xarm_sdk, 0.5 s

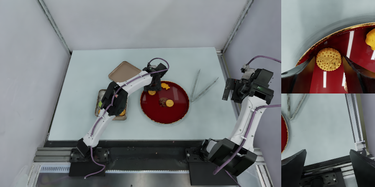R 225 -425 229, 55 -15 -82, -26 -97 0, 85. L 405 -39 22, 40 3 -91, 6 -100 0, 54. Camera -175 0 967, 51 3 -86, 1 -100 -3
right.set_servo_cartesian([224.8, -424.5, 229.0, 179.7, -34.7, -14.8])
right.set_gripper_position(850)
left.set_servo_cartesian([405.4, -39.2, 22.5, -179.8, -23.9, 3.2])
left.set_gripper_position(541)

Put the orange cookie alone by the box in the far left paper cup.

right.set_servo_cartesian([224.8, -424.3, 228.9, 179.8, -34.7, -14.8])
left.set_servo_cartesian([402.1, -27.5, 73.5, -179.8, -24.0, -1.5])
left.set_gripper_position(378)
